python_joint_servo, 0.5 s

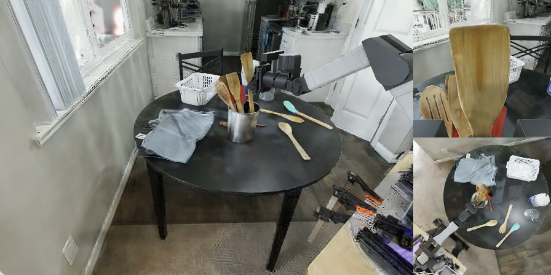R joints -5 137 97 31 -1 0, 670 -49 253, 99 -6 -16, -6 -100 0, 21. Camera 84 654 601, 65 -52 -56, -62 -79 1
arm.servo_j([-0.079, 2.389, 1.685, 0.546, -0.023, -0.004])
arm.gripper.move(0.021)

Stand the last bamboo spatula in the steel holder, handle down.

arm.servo_j([-0.073, 2.531, 1.739, 0.592, -0.007, -0.006])
arm.gripper.move(0.000)
